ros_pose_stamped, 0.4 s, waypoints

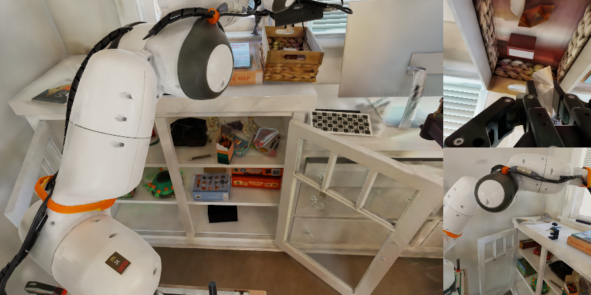R 805 -366 579, 67 -8 -74, -2 99 -12, 21. Camera -186 -253 853, 76 12 -64, 10 -99 -7
pose: {position: {x: 0.8045, y: -0.3658, z: 0.5791}, orientation: {x: -0.033, y: 0.932, z: -0.054, w: 0.356}}
gripper: {position: 0.0209}

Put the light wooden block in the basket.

pose: {position: {x: 0.8265, y: -0.3784, z: 0.4958}, orientation: {x: -0.044, y: 0.941, z: -0.041, w: 0.334}}
gripper: {position: 0.0001}
